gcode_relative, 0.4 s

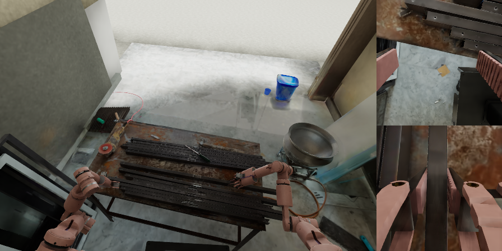R 488 -239 42, 8 54 -84, 99 -15 0, 18. L 382 443 147, 25 1 -97, 3 -100 -1, 81. Camera -56 25 1187, 66 1 -75, 4 -100 3

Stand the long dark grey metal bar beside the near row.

T1 G91 G1 X-8.9 Y-3.9 Z-9.2 A-0.3 B0.4 C-0.5 S4.5
